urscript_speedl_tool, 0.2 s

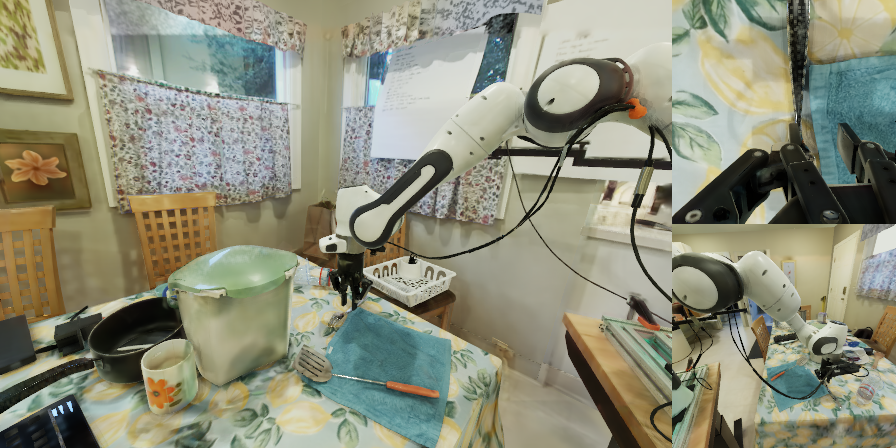R 56 438 692, 2 100 -3, 81 -3 -59, 29. Camera 481, 1 27 96, 100 -4 0

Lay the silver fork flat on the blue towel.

speedl(in_tool([0.003, -0.001, 0.025, 0.00, 0.00, 0.00]), a=5)
rq_move(168)
